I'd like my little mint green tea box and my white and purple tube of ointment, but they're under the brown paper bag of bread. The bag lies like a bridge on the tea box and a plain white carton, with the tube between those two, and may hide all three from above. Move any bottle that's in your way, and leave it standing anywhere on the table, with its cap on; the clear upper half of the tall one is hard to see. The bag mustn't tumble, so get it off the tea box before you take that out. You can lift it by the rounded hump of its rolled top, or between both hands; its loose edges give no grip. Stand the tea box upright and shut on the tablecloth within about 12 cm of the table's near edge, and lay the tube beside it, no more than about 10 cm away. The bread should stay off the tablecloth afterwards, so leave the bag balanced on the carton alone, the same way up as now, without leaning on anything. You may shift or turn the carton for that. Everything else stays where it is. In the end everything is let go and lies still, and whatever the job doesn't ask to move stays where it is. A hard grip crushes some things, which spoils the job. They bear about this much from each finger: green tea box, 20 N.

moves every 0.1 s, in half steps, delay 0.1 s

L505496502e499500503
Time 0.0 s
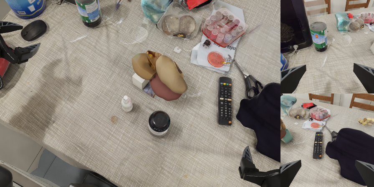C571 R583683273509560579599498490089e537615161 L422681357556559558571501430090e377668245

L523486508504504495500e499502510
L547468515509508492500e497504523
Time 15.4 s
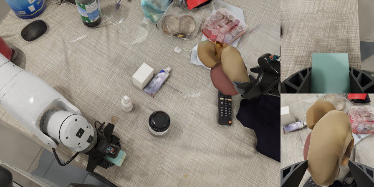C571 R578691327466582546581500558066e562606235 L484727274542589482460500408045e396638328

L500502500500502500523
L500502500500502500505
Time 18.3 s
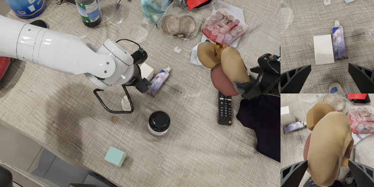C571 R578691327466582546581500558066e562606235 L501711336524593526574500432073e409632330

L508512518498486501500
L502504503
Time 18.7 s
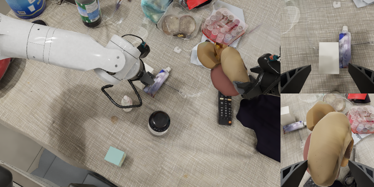C571 R578691327466582546581500558066e562606235 L502713340521594527579500439073e412633329

hold
L501512502
L503524505
L504530507
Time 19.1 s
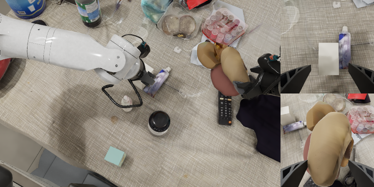C571 R578691327466582546581500558066e562606235 L503714341521594527579499439073e412633329

L503530505
L503528505
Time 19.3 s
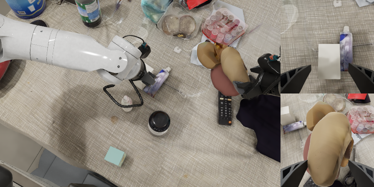C571 R578691327466582546581500558066e562606235 L503717341521594527579499439073e413634329

L503528505
L503526505
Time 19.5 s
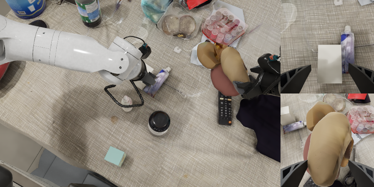C571 R578691327466582546581500558066e562606235 L504719342521594527579499439073e414635328

L502524503
L504522502
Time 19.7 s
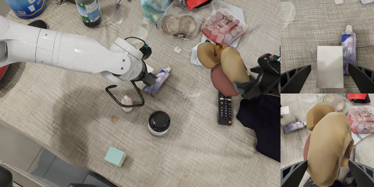C571 R578691327466582546581500558066e562606235 L504722343521594527579499439073e415636327

L504520502
L501514502
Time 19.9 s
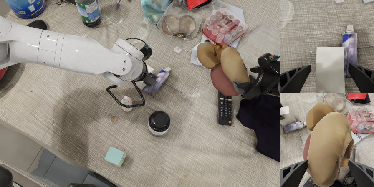C571 R578691327466582546581500558066e562606235 L505724343521594527579500439073e416636327

L501512502
L503514501
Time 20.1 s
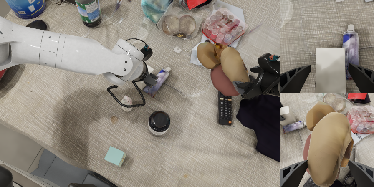C571 R578691327466582546581500558066e562606235 L505725344521594527579500439073e416637327

L501514502
L500514500
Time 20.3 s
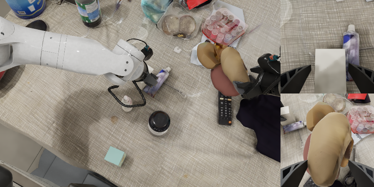C571 R578691327466582546581500558066e562606235 L505726344521594527579500439073e417637326

L500508500501502502495
L499504498501502502495
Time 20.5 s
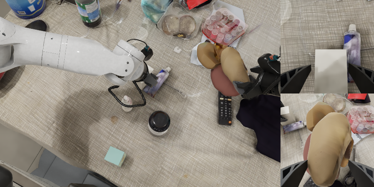C571 R578691327466582546581500558066e562606235 L505727344521594527579500439072e417638326

L499502498500502500490
L500500500500500500490
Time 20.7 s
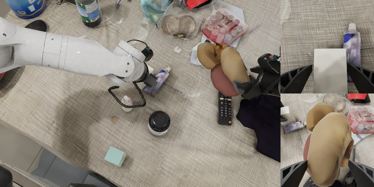C571 R578691327466582546581500558066e562606235 L506727344521594527579500439067e417638326

L498500501500500500490
L499500498500500500490
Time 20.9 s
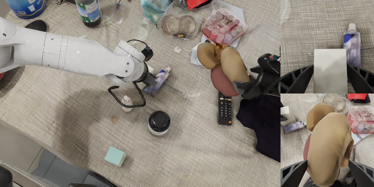C571 R578691327466582546581500558066e562606235 L505727344521594527579500439059e417638326

L499500498500500500490
L500500500500500500490
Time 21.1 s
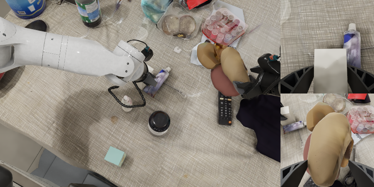C571 R578691327466582546581500558067e562606235 L506727344521594527579500439052e417638326

L500500500500500500490
L500500500500500500490
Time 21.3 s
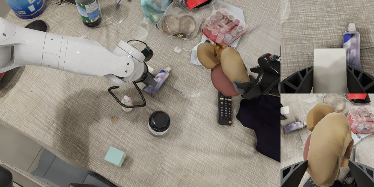C571 R578691327466582546581500558067e562606235 L506727344521594527579500438047e417638326

L500500500500500500490
L500500500500500500490
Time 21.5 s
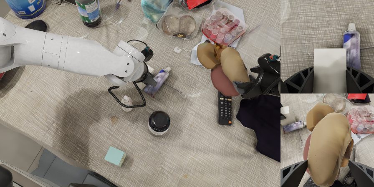C571 R578691327466582546581500558067e562606235 L506727344521594527579500438042e417638326

L500500500500500500495
L500500500500500500495
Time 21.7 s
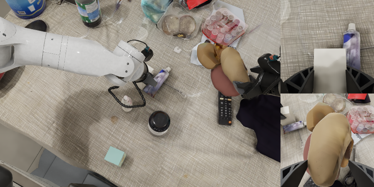C571 R578691327466582546581500558067e562606235 L506727344521594527579500438041e417638326

L500480500500500500495
L500460500500500500505
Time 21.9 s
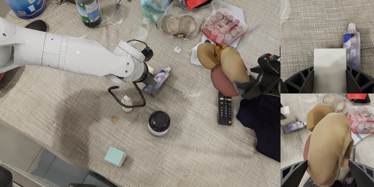C571 R578691327466582546581500558067e562606235 L505727344521594527579500439041e417637326

L504466502
L505486504
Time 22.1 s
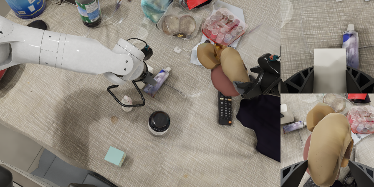C571 R578691327466582546581500558067e562606235 L505724344521594527579500439041e416636327

hold
hold
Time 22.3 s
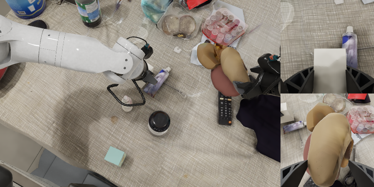C571 R578691327466582546581500558067e562606235 L505723344521594527579500439041e416636327

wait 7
L478496517
L455494535
L436498554
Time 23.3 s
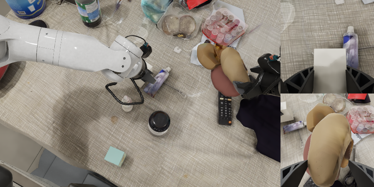C571 R578691327466582546581500558067e562606235 L504722345522594527578499438041e415636328

L433500556
L451514539
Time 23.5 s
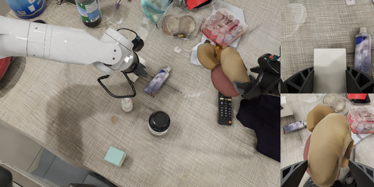C571 R578691327466582546581500558067e562606235 L499722350522594527579499438041e409634329

L472528520
L489530501
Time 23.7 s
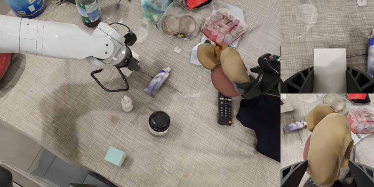C571 R578691327466582546581500558067e562606235 L493722355522594527579500439041e405633330

L491526500
L497514499500500500533
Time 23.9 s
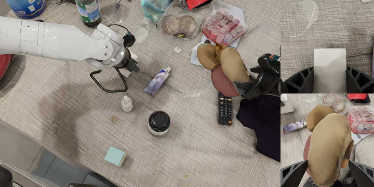C571 R578691327466582546581500558067e562606235 L492726355522594527579500438041e405634330

L497508499501500502533
L496506498501500502521
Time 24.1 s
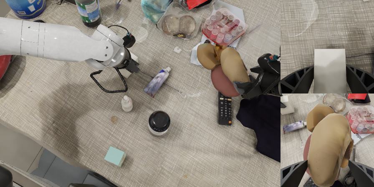C571 R578691327466582546581500558067e562606235 L492727355522594527579500439061e405634329

L496506498498500501505
L496504498
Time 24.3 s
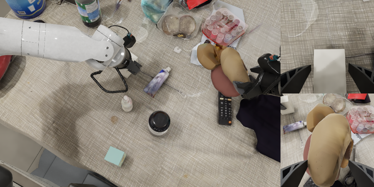C571 R578691327466582546581500558067e562606235 L492727355522594527579500438073e405635329

L496504498
L496504498
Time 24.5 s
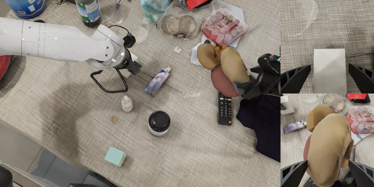C571 R578691327466582546581500558067e562606235 L492727355521594527579500438074e405635329

hold
hold
hold
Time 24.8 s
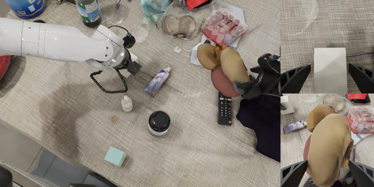C571 R578691327466582546581500558067e562606235 L492727355521594527579500439074e405635329

hold
L500472500
L500444500
L518416499
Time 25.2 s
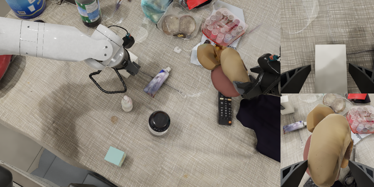C571 R578691327466582546581500558067e562606235 L491725354520594526579500439074e404634330

L528408493
L560450473503502498495
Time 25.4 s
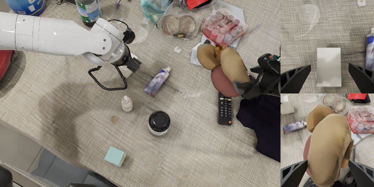C571 R578691327466582546581500558066e562606235 L492717354520594526579500439074e404631331

L588496457505504497495
L597522440501506497491
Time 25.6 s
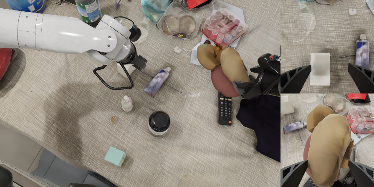C571 R578691327466582546581500558066e562606235 L499713351521594528579500439071e409630331

L589526443501504497493
L573522454502502499493
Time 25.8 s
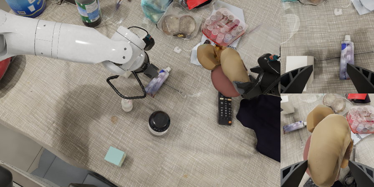C571 R578691327466582546581500558066e562606235 L508715346522594528578500438065e417632328

L559518462e556524469
L531508482e529516482
